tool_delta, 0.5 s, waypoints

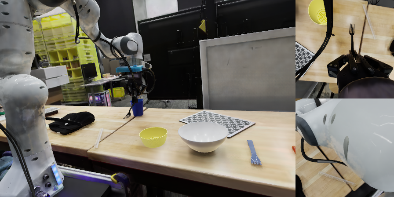R -99 236 964, -12 97 -19, -94 -4 35, 14. Camera 371, -3 23 97, 99 13 0

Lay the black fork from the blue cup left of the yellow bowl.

R596444590504538503486
